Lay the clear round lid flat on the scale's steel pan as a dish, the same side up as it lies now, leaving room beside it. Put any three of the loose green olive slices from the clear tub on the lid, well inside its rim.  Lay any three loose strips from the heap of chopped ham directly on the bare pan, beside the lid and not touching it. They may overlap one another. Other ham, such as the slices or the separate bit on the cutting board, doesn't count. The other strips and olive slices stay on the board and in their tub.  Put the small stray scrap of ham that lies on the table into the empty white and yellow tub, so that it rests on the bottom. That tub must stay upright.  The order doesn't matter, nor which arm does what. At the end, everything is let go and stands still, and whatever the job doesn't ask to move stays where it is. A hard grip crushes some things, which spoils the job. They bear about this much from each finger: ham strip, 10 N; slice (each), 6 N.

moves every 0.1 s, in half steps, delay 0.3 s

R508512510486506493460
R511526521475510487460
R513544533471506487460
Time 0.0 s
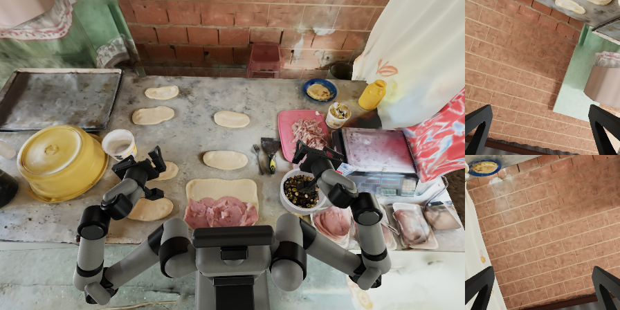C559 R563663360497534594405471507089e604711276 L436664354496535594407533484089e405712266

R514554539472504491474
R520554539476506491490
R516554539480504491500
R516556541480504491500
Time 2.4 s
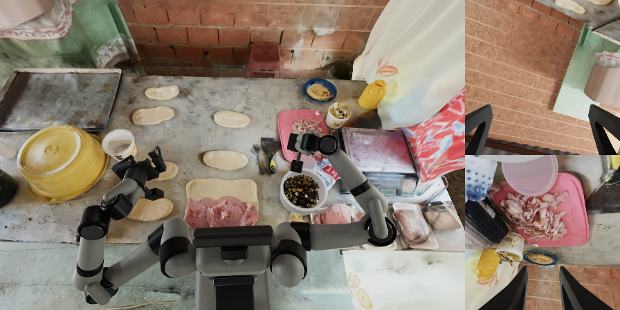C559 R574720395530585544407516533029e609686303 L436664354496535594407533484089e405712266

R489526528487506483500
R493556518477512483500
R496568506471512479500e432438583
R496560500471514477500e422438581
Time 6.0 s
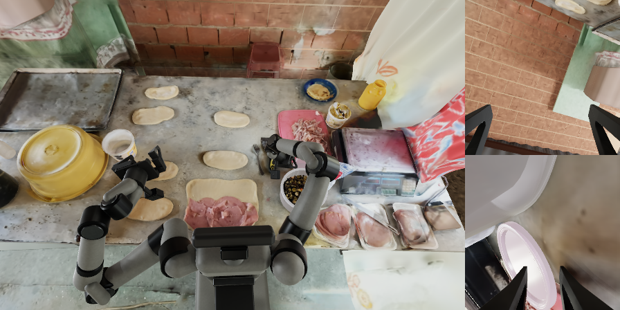C559 R578770397574566485443572541028e573675347 L436664354496535594407533484089e405712266

R510508496
R510508496
R510508496
R510508496
R510508496
R510508496
R510508496
R510508496
R510508496
R510508496
R510508496
R510508496500500500495
R510508496500500500495
R508506494498500500492
R508504496498500500492
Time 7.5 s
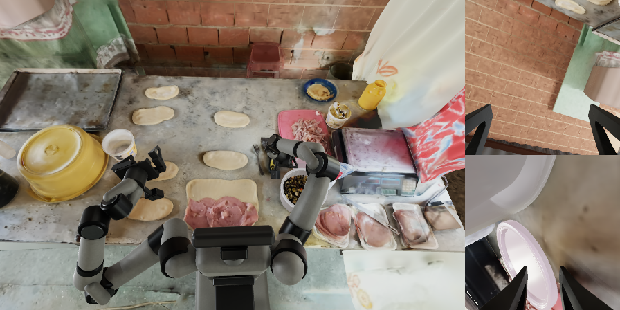C559 R579770398573566486443571541027e573675347 L436664354496535594407533484089e405712266

R504502496500500500492
R502500498500498500493
R502498502500498500493
R500500500500498500494
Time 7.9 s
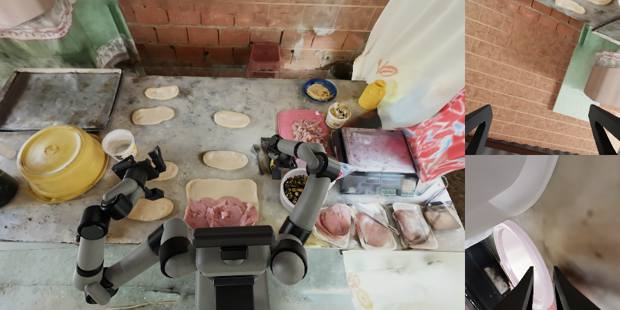C559 R580771397573566485443572541016e573675346 L436664354496535594407533484089e405712266

R500500500500500500495
R500502500500500500495
R500502500500500500506
hold
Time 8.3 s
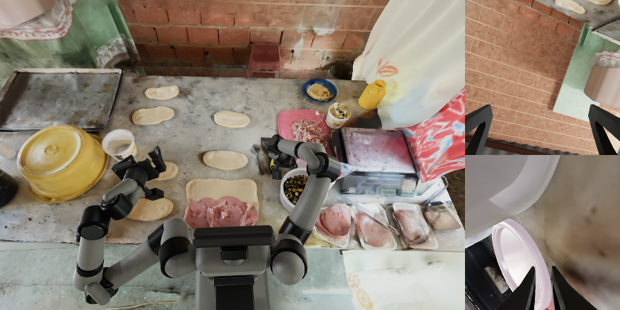C559 R580771398574566486444572541014e574675346 L436664354496535594407533484089e405712266

hold
hold
R498496500500500500490
R498488500
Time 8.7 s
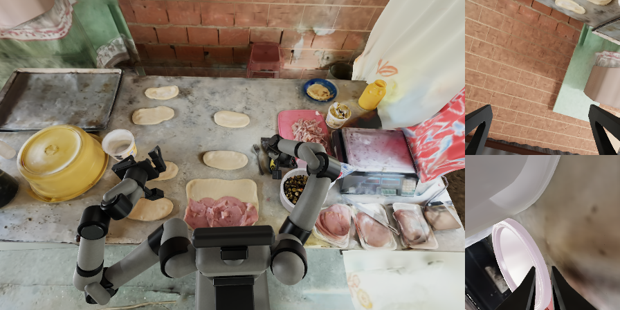C559 R580771398574566486444572541014e574675346 L436664354496535594407533484089e405712266

R498482502
R498478504
R496474506
R496472506
R496470506
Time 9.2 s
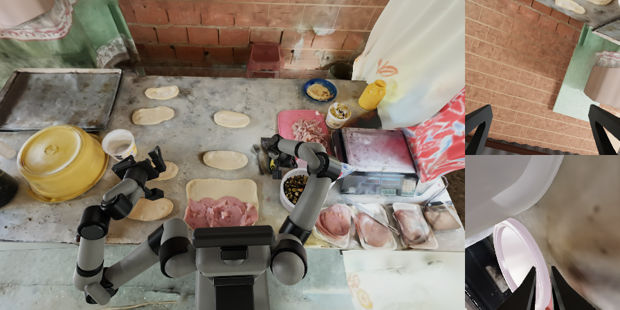C559 R580770397574566486443571541013e574675346 L436664354496535594407533484089e405712266

R496468506
R494466508
R492464508
R492460510
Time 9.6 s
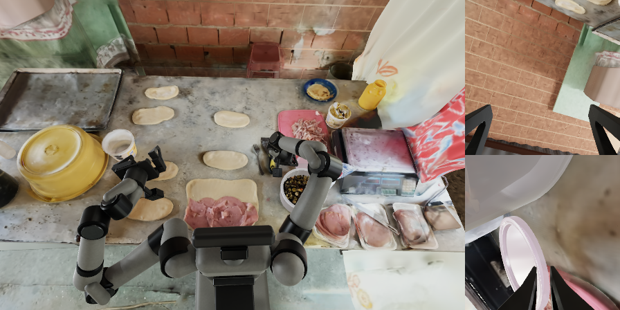C559 R580767398573566486443571541011e574673346 L436664354496535594407533484089e405712266

R491456512
R491458512
R493460514
R496472508
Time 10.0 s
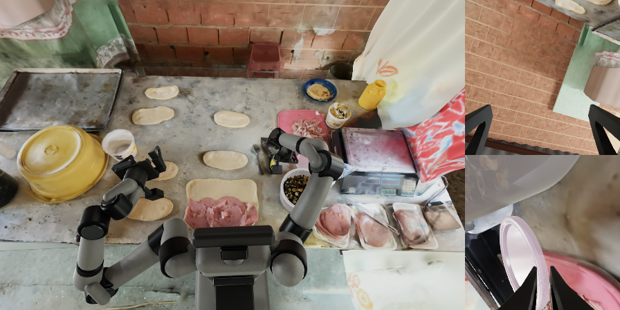C559 R579761399573566486443572540011e574670345 L436664354496535594407533484089e405712266

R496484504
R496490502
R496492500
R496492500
